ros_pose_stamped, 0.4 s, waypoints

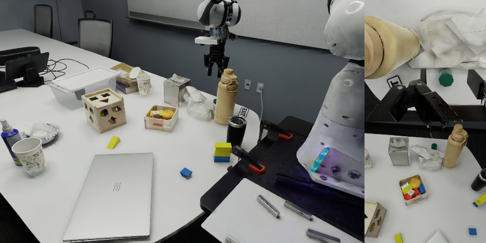R 583 -324 200, -11 20 -97, 99 -9 -13, 59. Camera -13 594 599, 56 -64 -53, -75 -67 1
pose: {position: {x: 0.5831, y: -0.3238, z: 0.1999}, orientation: {x: -0.738, y: -0.666, z: -0.025, w: 0.111}}
gripper: {position: 0.0589}

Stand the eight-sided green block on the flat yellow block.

pose: {position: {x: 0.5755, y: -0.3735, z: 0.1315}, orientation: {x: -0.672, y: -0.723, z: -0.100, w: 0.128}}
gripper: {position: 0.0585}
